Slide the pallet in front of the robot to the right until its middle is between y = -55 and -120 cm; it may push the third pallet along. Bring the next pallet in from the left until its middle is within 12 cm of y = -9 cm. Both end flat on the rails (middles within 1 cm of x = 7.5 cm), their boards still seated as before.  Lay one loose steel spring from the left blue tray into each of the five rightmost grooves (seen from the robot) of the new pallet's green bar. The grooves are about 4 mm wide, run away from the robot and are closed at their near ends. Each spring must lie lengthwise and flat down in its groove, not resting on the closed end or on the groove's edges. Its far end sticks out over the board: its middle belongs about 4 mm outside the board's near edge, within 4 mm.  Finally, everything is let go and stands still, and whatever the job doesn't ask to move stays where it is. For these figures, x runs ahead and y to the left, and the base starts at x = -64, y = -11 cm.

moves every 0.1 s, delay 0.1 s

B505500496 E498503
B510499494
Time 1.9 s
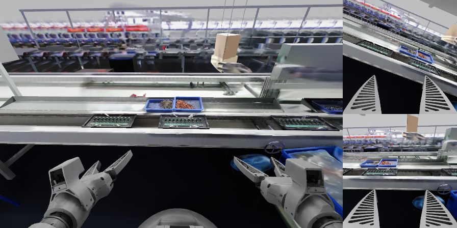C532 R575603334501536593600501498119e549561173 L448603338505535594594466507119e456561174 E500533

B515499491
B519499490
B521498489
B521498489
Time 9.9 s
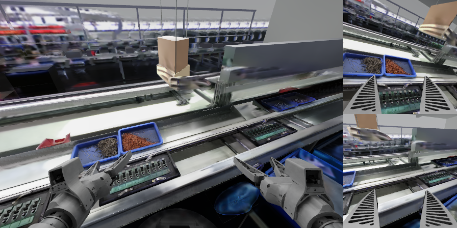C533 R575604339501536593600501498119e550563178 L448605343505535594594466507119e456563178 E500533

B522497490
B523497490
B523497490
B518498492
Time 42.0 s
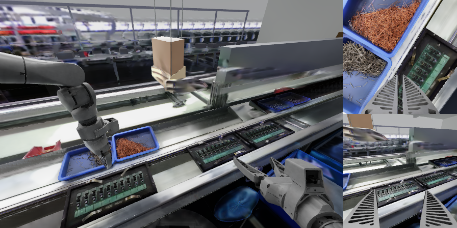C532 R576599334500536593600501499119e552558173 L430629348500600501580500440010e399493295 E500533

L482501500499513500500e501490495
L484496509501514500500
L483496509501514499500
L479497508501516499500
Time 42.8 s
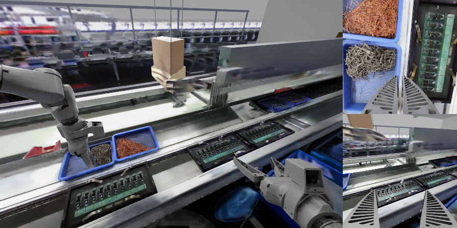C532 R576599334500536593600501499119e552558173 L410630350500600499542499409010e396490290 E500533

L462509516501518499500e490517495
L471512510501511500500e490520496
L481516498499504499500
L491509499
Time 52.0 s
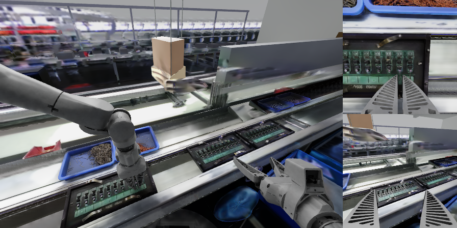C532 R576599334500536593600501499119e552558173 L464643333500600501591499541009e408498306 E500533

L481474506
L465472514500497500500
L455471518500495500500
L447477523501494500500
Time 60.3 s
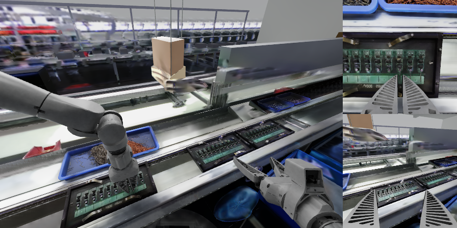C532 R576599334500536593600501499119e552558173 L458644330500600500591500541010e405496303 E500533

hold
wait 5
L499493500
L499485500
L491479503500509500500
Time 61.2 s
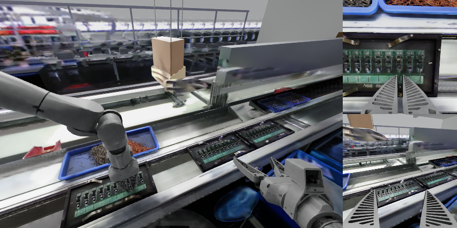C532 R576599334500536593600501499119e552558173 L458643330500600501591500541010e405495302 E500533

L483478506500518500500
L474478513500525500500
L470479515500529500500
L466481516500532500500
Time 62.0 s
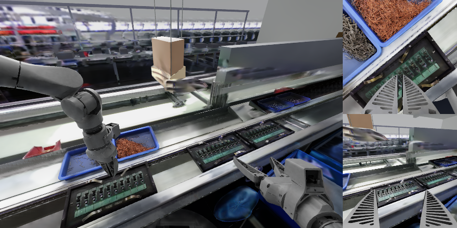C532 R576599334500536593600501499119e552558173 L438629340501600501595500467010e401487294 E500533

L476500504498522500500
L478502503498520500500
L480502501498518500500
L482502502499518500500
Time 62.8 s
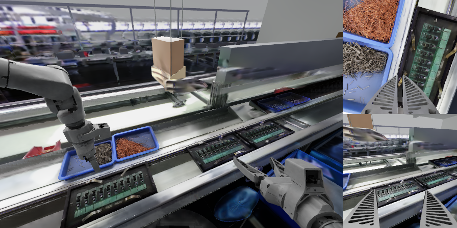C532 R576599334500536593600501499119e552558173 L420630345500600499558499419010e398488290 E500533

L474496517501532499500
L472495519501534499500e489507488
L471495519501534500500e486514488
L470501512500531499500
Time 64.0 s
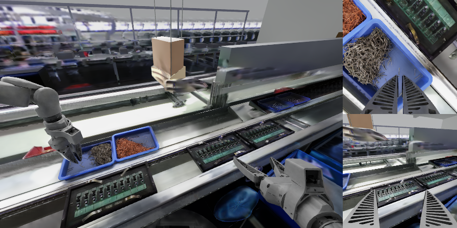C532 R576599334500536593600501499119e552558173 L389634359500600499466499406010e396497292 E500533

L500500502
hold
L500501502
hold
hold
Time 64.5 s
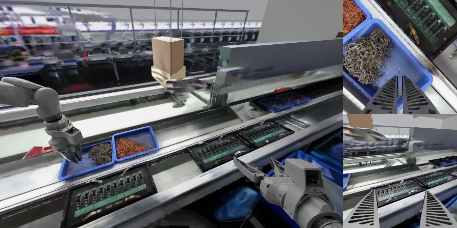C532 R576599334500536593600501499119e552558173 L389634359500600500465500406010e396497293 E500533

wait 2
L502506500
L505513499
L505517497
L504518497
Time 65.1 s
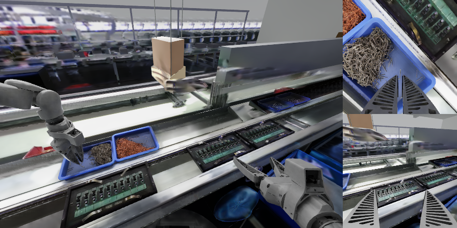C532 R576599334500536593600501499119e552558173 L390637359500600500466500406010e396498293 E500533

L502513498e498510501
L501509498e497509499
L498509494
L499506495
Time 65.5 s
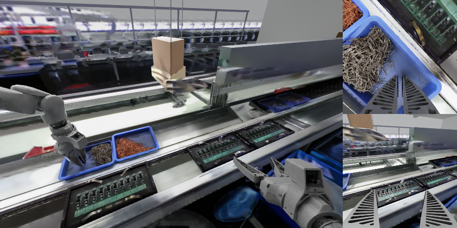C532 R576599334500536593600501499119e552558173 L391642360500600500465500406010e396501294 E500533

L500503498
L500502500
L500503500
L500502500
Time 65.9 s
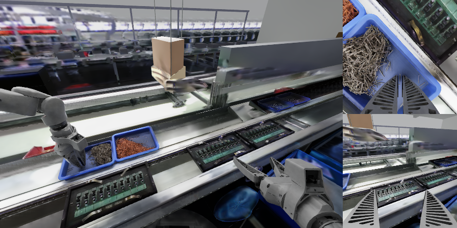C532 R576599334500536593600501499119e552558173 L391643359500600500465500406010e396502295 E500533

L501502499
hold
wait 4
L501502500500500500489
L501502500500500500489
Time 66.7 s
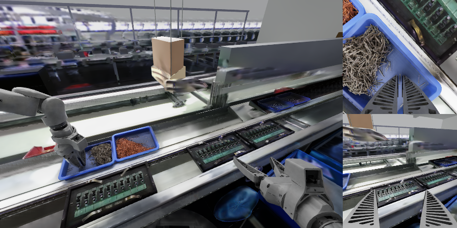C532 R576599334500536593600501499119e552558173 L391643359500600500465500406006e396502295 E500533

hold
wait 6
L500493499
L500486499
L501470499500498500499
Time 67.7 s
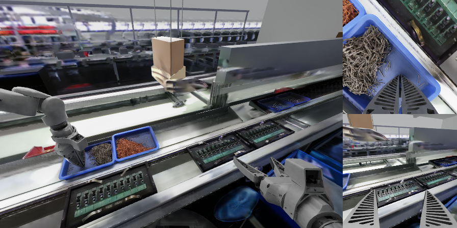C532 R576599334500536593600501499119e552558173 L391642359500600500465500406001e395501294 E500533

L503458499500497500499
L511464498501488499499
L518476495501479499499
L523489491500473499499
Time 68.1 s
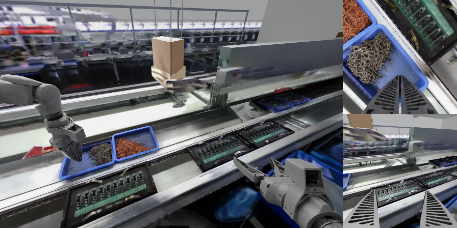C532 R576599334500536593600501499119e552558173 L393630357499600500476499403001e393496287 E500533

L524495490500471500499
L524499487500469500499
L524498488500468500499
L523499487500467500499
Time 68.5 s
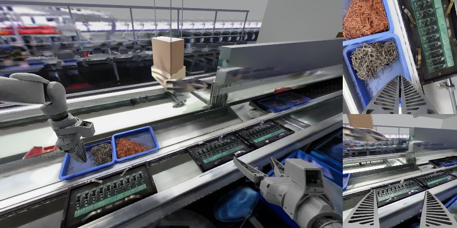C532 R576599334500536593600501499119e552558173 L402628353500600500518500402001e391495283 E500533

L521502485499466500499
L518504483498469500499
L515505482498472500499
L512506483498477500499
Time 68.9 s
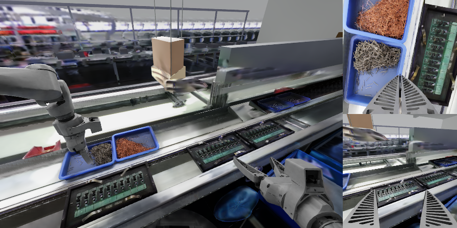C532 R576599334500536593600501499119e552558173 L411626351501600502560501420001e391496284 E500533

L509507483497480500499e502502506
L509506485497483500499e504498507
L507500494499485501499
L508500495500485501499
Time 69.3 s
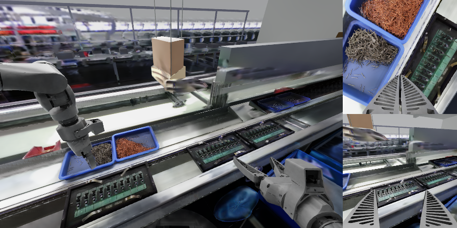C532 R576599334500536593600501499119e552558173 L416628346501600500579500439001e392497286 E500533

L507503492499485500499
L508502493499484500499
L509501495500483500499e505489503
L511500496501482500499e506486502
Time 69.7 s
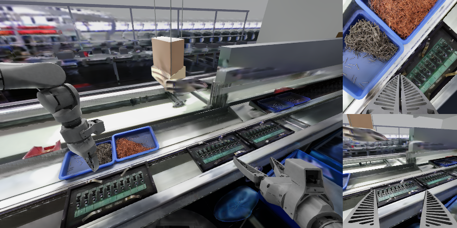C532 R576599334500536593600501499119e552558173 L419629342500600498591499458001e392497287 E500533

L514491506503480500499
L519493502502474500499
L521497495501469500499
L523497494502468500499
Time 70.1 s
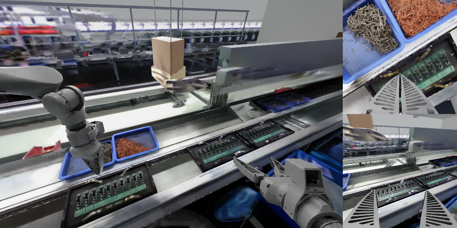C532 R576599334500536593600501499119e552558173 L425629339500600499600500491001e393494287 E500533

L525497493502469500499
L530502489501472499499e501494498
L534507485500476499499e506491506
L540513487502486500499
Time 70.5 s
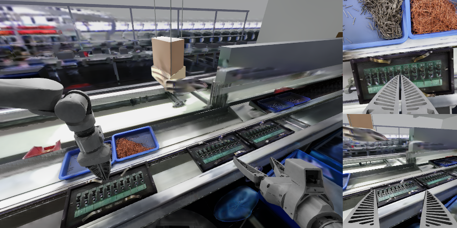C532 R576599334500536593600501499119e552558173 L436630334500600499595500532001e392495284 E500533

L544524480501494500499
L535528479
L521527484e516506526
L509521492e512504519
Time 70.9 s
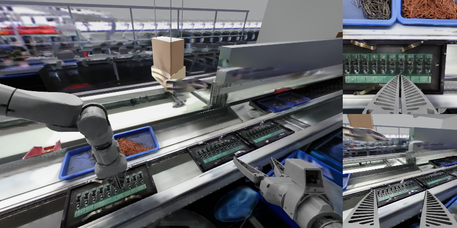C532 R576599334500536593600501499119e552558173 L450638329500600501591499540001e396495292 E500533

L503516496
L501511498
L501507500
L501503501
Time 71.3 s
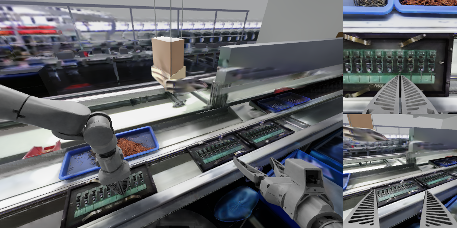C532 R576599334500536593600501499119e552558173 L451644327500600500592500540001e399496297 E500533

L500502501
L501501501
hold
hold
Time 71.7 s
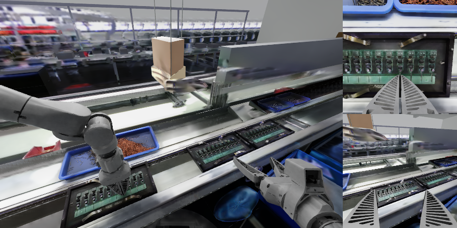C532 R576599334500536593600501499119e552558173 L451644327500600501592499540001e399497297 E500533

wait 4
L500500500499499500514
L500500500499499500508
L500500500500500500506
hold
hold
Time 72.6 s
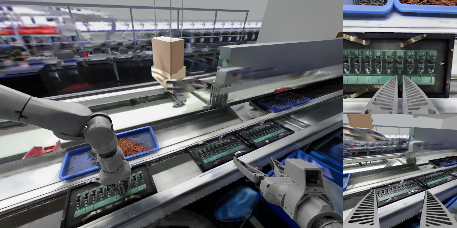C532 R576599334500536593600501499119e552558173 L451644327501600500591499541009e399497297 E500533

hold
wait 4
L499493501
L499486501
L493481503500508500500
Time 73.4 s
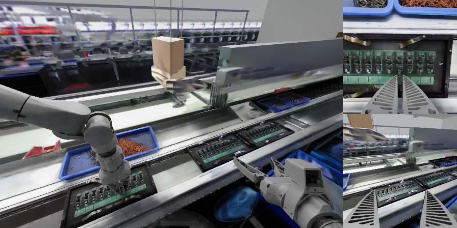C532 R576599334500536593600501499119e552558173 L451643328500600501591499541009e399496296 E500533

L487478507499514500500
L478478516500521501500
L472480519501526501500
L470482520500529500500
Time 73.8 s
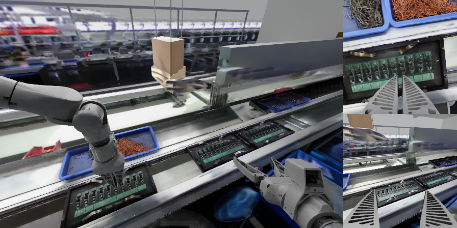C532 R576599334500536593600501499119e552558173 L445635331500600500598500519009e398491292 E500533

L468483521499530500500
L467488520499530500500
L467494517499528500500
L471499511498523501500
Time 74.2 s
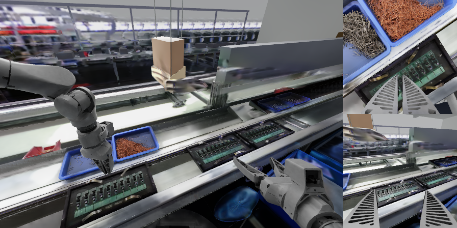C533 R573605334500536593600501499119e550564172 L430635341501600502597500476009e397493291 E500533

L476502507498520501500
L480503507498518500500e498506501
L481503505498517499500
L481503505498517500500
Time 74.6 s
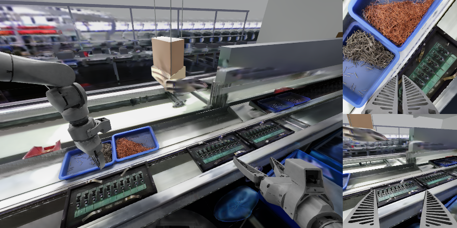C533 R573605334500536593600501499119e550564172 L420634347500600502585501448009e397495292 E500533

L483502507498517500500
L482502510499519500500
L480500514500521499500
L477498519500526499500
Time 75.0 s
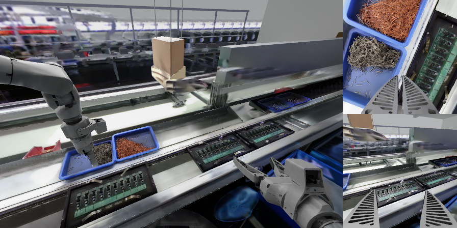C533 R573605334500536593600501499119e550564172 L411636351499600500568500427009e397495292 E500533

L473497523500530499500
L471497524500531499500
L470497524500530499500e496511502
L470499522500529500500e494518503
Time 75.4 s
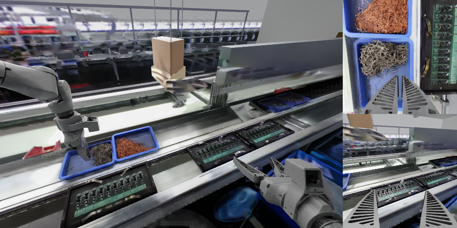C533 R573605334500536593600501499119e550564172 L400634360500600500532500405009e399495294 E500533

L469507515499527499500
L469513515499522499500
L467518516499518500500
L475519510498512501500
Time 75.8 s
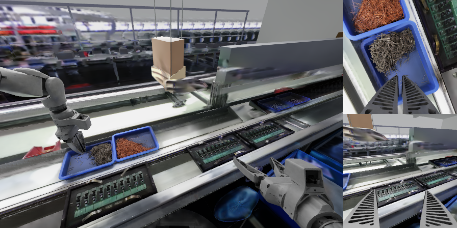C533 R573605334500536593600501499119e550564172 L387635370501600501498501400009e399501298 E500533

L484517503498506501500
L493510500
L498505499
L501502499
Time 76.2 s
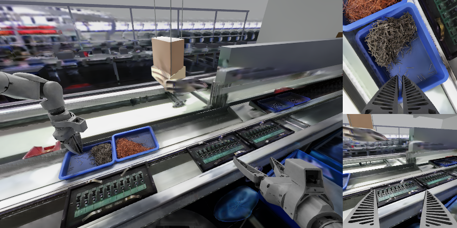C532 R576600334500536593600501499119e552558173 L383634372499600500490500401009e404502304 E500533

L501502499
L501502500
hold
hold
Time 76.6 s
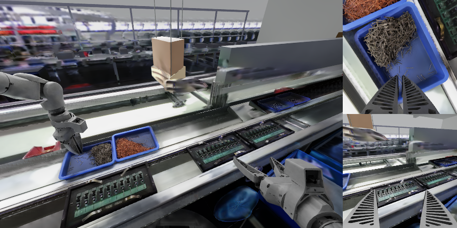C532 R576600334500536593600501499119e552558173 L383634372499600500489500401009e404502304 E500533

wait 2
L505502500
L508504500
L507507500
L505509500
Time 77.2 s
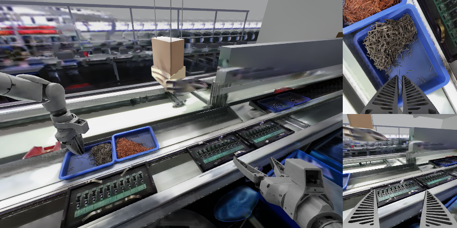C532 R576600334500536593600501499119e552558173 L386636372500600500489500401009e404502304 E500533

L503514499
L501517498
L499514499
L500509499
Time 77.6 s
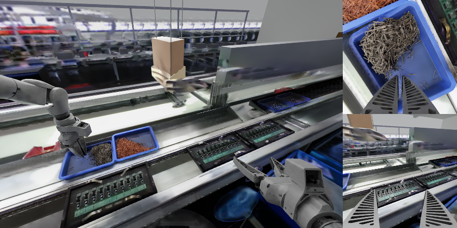C533 R573605334500536593600501499119e550564172 L384646372500600500489500401009e403510305 E500533

L500506500
L500504500
L500503500
L500502500
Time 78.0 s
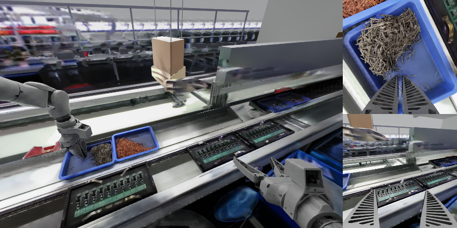C533 R573605334500536593600501499119e550564172 L384649371500600500489500401009e403512306 E500533

L500502500
hold
L501502500
hold
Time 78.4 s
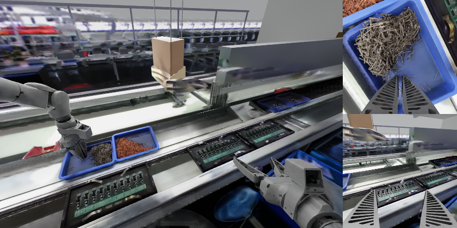C533 R573605334500536593600501499119e550564172 L384649371500600500489500401009e403512306 E500533

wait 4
L500501500500500499491
L500501500500500499491
hold
hold
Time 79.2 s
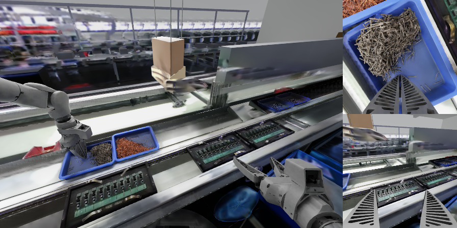C532 R576599334500536593600501499119e552558173 L387643372500600500489500401001e406507307 E500533

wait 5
L500493500
L500485500
L501468500500498501499
L502456500500497501499
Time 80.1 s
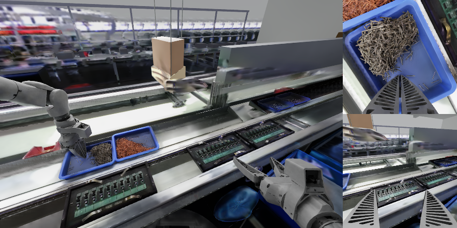C532 R576600334500536593600501499119e552558173 L387640371501600499490499401001e405504305 E500533

L510462497501488500499
L516475491502480500499
L522487485501474500499
L524492486501471500499
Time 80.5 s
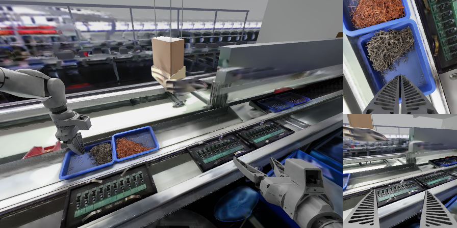C533 R573605334500536593600501499119e550564172 L390635366500600499511499401001e399501298 E500533

L524496484501468501499
L524496482501467501499e489500486
L523497481500467501499e488506488
L521502476499466500499
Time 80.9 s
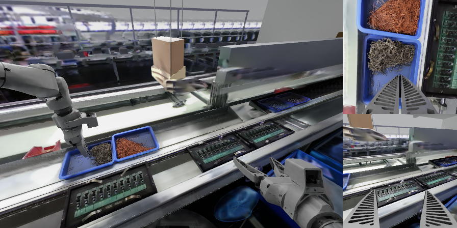C533 R573605334500536593600501499119e550564172 L401633361501600501553500416001e395498292 E500533

L516505476498470501499
L511504478498475501499
L509505482498480501499
L508504484498482501499e499502500
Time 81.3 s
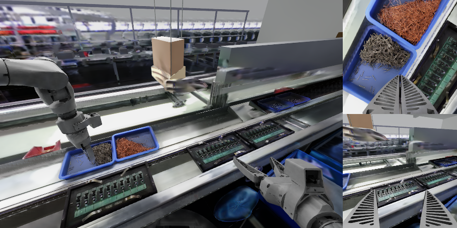C533 R573605334500536593600501499119e550564172 L409633354501600501582499443001e392502290 E500533

L507503487499483501499e501497501
L506498495501483502499
L509496499502482501499
L509497497502482501499
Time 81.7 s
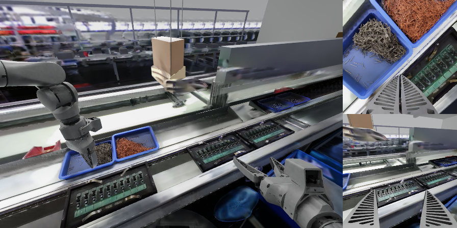C533 R573605334500536593600501499119e550564172 L414635347501600498594499466001e392502289 E500533

L512497495502479501499
L516497493502475501499e497491490
L520496490502470501499e495492486
L525492492503467501499
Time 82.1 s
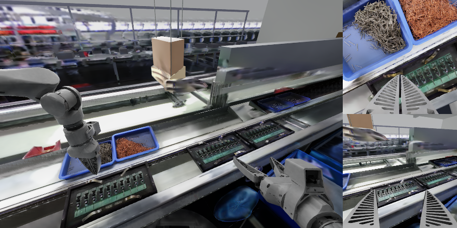C533 R573605334500536593600501499119e550564172 L420636340501600498600499499001e390502286 E500533

L530497487503470500499
L532503481502474500499
L537515475501484500499e501500501
L539523474501492500499e508497516
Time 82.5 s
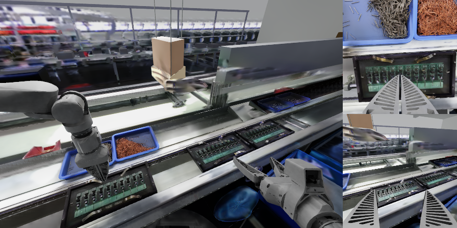C533 R573605334500536593600501499119e550564172 L432637332500600499593500537001e387503281 E500533

L530523481
L517523487
L507520494
L502516498e509499515
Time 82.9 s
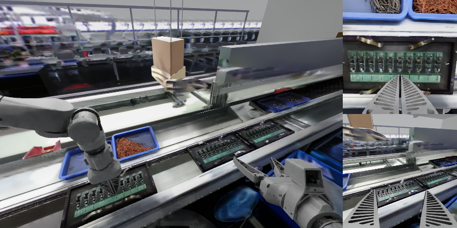C533 R573605334500536593600501499119e550564172 L442646324501600500591499541001e390504286 E500533

L499511502e508497512
L498506503
L499503502
L499501502
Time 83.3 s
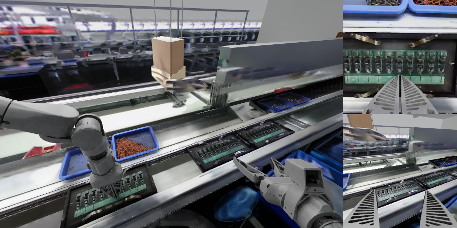C533 R573605334500536593600501499119e550564172 L443650324501600500591500541001e392504290 E500533

L499500503
L499500503
L499500503
L499500503
L499500502
hold
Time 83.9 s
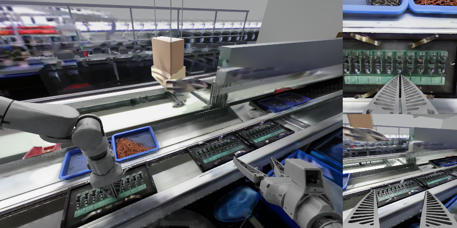C533 R573605334500536593600501499119e550564172 L442650324501600500591500541001e392504290 E500533

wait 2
L500500501501500500514
L500500501501500500508
L501499500500500500506
hold
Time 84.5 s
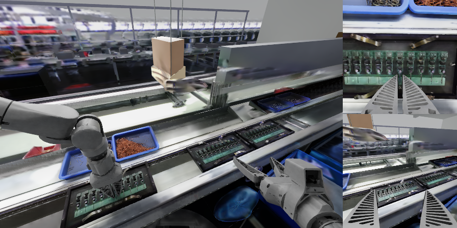C533 R573605334500536593600501499119e550564172 L442650324500600500591499541009e392504290 E500533

hold
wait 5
L501501500
L502502501
L502502501
